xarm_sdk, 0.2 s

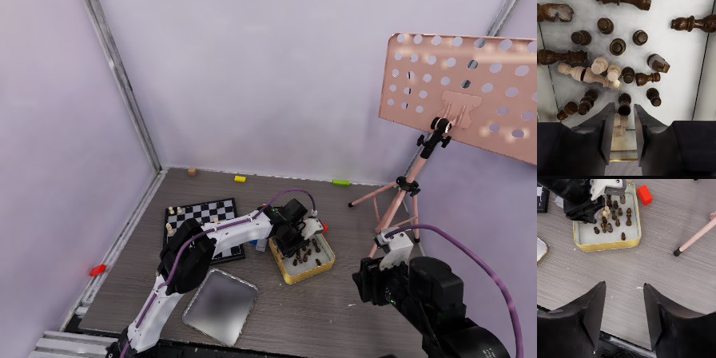R 183 -239 266, 80 29 -52, 34 -94 0, 45. L 348 -79 44, 20 -44 -88, -90 -44 1, 23. Camera -89 -22 828, 71 5 -71, 9 -100 3
right.set_servo_cartesian([182.9, -238.9, 266.5, -179.8, -58.5, 19.9])
right.set_gripper_position(441)
left.set_servo_cartesian([348.5, -79.3, 44.2, 179.3, -28.8, -63.6])
left.set_gripper_position(230)

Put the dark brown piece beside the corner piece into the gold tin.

right.set_servo_cartesian([182.8, -239.2, 266.3, -179.9, -58.4, 19.9])
right.set_gripper_position(446)
left.set_servo_cartesian([349.1, -78.6, 80.0, 179.2, -28.7, -63.4])
left.set_gripper_position(226)
